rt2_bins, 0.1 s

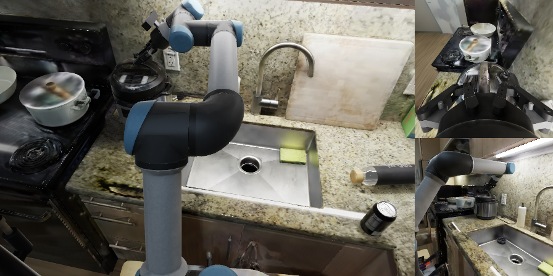R 679 425 309, -4 74 -67, 100 6 0, 54. Camera -195 -13 849, 68 14 -72, 20 -98 -1

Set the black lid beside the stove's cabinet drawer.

0 128 129 127 128 128 128 94
